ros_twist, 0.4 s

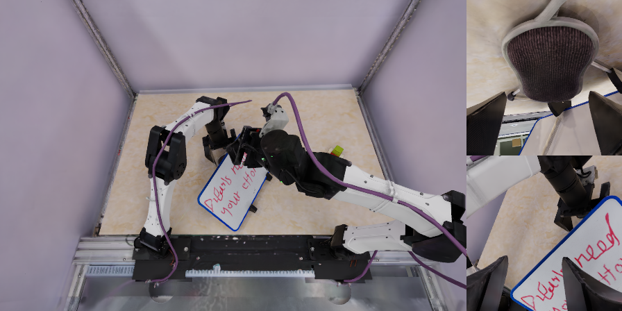R 222 27 323, 76 54 -36, 31 -79 -52, 55. L 333 85 56, -21 -20 -96, 22 -96 16, 87. Camera -108 19 861, 49 4 -87, 0 -100 -4

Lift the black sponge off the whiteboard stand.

right_twist: {linear: {x: 0.000, y: 0.000, z: 0.000}, angular: {x: 0.00, y: 0.00, z: 0.00}}
right_gripper: {position: 0.055}
left_twist: {linear: {x: -0.001, y: 0.000, z: 0.001}, angular: {x: -0.01, y: 0.01, z: 0.00}}
left_gripper: {position: 0.088}
